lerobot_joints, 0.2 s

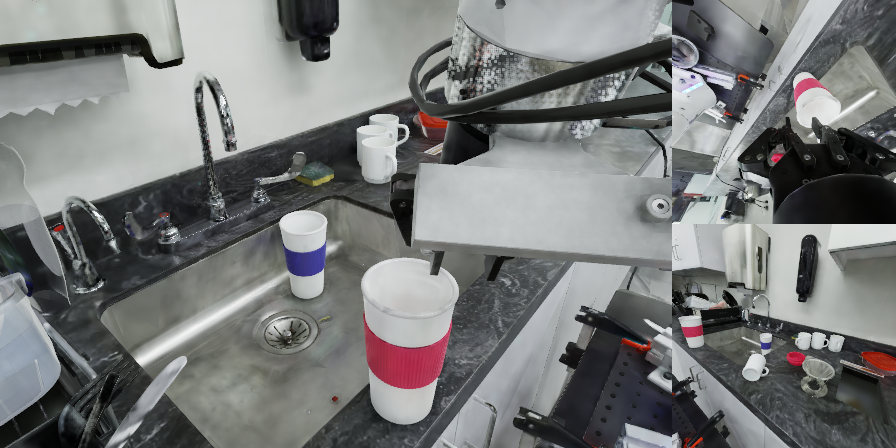R joints 4 -39 52 -149 9 119 99, 262 269 195, 24 -29 -92, 83 55 5, 39. Camera 133 572 410, 59 -65 -49, -75 -66 -2
{"j1.pos": 3.8, "j2.pos": -39.1, "j3.pos": 51.6, "j4.pos": -148.7, "j5.pos": 8.8, "j6.pos": 118.9, "j7.pos": 98.9, "grip.pos": 47}

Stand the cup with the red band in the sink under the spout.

{"j1.pos": 2.7, "j2.pos": -37.9, "j3.pos": 53.1, "j4.pos": -151.2, "j5.pos": 9.1, "j6.pos": 123.1, "j7.pos": 98.5, "grip.pos": 47}
